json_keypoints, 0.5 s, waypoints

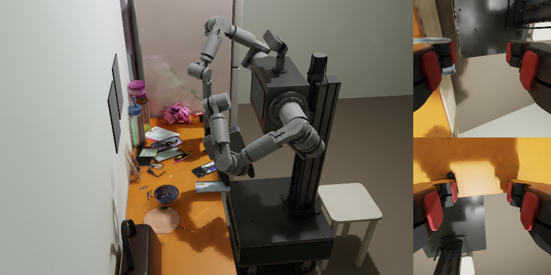R 302 -212 24, -3 -12 -99, -7 -99 12, 106. L 185 139 42, -36 0 -93, -93 7 36, 106. Camera 493 1561 1273, -8 -82 -56, -99 10 0
{"right": {"points": [305.3, -197.8, 143.5, 306.3, -149.6, 16.8, 297.3, -274.4, 32.0]}, "left": {"points": [228.0, 138.4, 154.0, 126.4, 143.0, 64.4, 243.8, 134.7, 19.4]}}

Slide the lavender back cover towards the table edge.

{"right": {"points": [305.3, -197.8, 143.5, 306.4, -149.7, 16.8, 297.4, -274.4, 32.0]}, "left": {"points": [233.6, 141.0, 169.5, 131.8, 138.6, 80.1, 249.0, 144.0, 35.0]}}
